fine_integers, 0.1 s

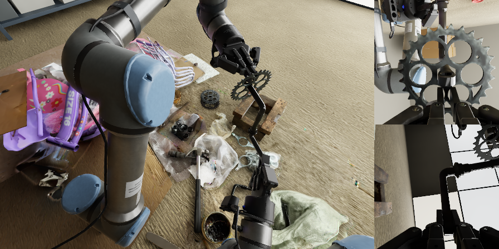R 445 -28 295, 88 46 14, -7 -15 99, 13. L 510 125 477, -43 -90 -12, 90 -43 5, 10. Camera 135 -7 779, 40 39 -83, 71 -71 1
44475,-2798,29546,9438,14104,17105,1254,50990,12492,47715,16505,9897,-14195,1019

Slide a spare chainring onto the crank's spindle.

44478,-2804,29560,9439,14096,17111,10,49699,9885,47300,16510,9883,-14184,0
